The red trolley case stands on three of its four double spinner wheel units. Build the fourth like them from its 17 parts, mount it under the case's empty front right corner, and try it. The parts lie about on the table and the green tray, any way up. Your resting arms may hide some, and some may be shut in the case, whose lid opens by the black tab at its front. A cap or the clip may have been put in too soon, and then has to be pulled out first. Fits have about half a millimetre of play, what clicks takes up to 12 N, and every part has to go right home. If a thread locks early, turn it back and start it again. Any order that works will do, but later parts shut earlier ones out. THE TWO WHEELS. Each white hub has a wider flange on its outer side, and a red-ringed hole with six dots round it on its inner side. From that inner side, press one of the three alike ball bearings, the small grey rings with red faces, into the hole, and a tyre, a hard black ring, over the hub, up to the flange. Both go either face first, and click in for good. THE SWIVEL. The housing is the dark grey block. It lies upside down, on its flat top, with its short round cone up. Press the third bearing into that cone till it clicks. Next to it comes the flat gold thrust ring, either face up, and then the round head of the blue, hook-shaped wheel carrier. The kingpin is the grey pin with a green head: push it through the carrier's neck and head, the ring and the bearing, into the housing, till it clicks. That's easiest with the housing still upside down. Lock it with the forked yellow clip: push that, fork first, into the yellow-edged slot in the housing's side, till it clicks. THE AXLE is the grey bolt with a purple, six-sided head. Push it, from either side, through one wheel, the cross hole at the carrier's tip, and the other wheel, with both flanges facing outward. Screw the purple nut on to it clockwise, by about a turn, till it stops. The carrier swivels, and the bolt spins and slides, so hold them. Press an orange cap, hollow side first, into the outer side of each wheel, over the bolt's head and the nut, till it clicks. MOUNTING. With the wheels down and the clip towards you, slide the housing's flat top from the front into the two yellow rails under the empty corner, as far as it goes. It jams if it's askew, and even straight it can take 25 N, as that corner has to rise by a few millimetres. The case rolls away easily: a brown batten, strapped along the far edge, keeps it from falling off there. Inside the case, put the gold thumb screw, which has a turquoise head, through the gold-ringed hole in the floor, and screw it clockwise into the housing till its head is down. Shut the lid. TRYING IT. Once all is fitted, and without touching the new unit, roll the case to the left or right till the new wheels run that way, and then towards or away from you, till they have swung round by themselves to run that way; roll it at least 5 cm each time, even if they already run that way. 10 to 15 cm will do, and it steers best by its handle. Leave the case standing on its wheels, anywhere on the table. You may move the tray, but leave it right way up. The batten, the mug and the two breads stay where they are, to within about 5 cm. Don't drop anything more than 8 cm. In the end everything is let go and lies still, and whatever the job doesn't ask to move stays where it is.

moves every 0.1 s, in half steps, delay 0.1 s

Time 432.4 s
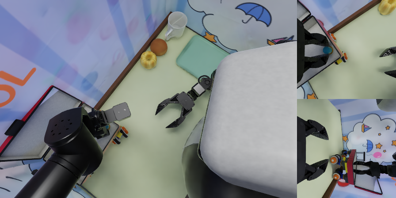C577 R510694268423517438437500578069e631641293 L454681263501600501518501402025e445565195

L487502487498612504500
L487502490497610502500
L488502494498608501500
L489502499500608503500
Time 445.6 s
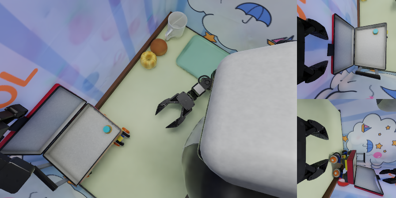C577 R510694268423517438437500578069e631641293 L403624262473594521439500421074e463531191

L495514504
L495514504
L495514504
L495514504
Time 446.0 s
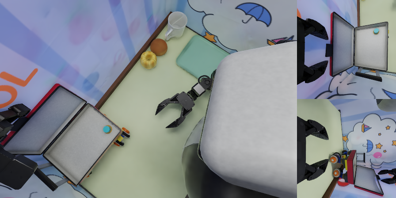C577 R510694268423517438437500578069e631641293 L402627263473594521439500421074e462533191

L497508502500502500466e491512494
L498502501502502499466e492508493
L497498502503500500473
L496498501501500502489
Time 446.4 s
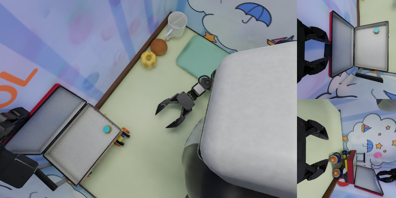C577 R510694268423517438437500578069e631641293 L402629263473594521438500421050e461534191

L498498501500500500491
L498498501500500500491
L498498501500500500491
hold
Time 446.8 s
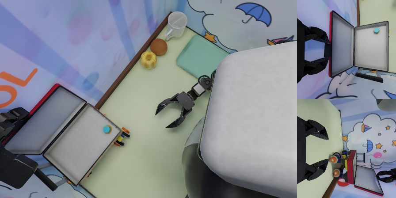C577 R510694268423517438437500578069e631641293 L402629263473594521438500421050e461534190

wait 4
L522496483498500497490
L548494464495500494490
L541494468495500494490
L543498467495500494490
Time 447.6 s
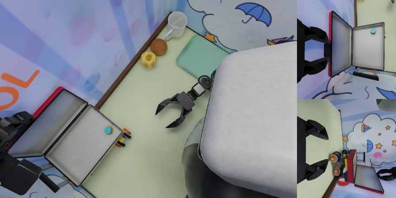C577 R510694268423517438437500578069e631641293 L408628259476595518438500421050e463533187

L549500462494500492490
L540500470495500494490
L541508468495500494490e499512463
L550512459494500492490e498518451
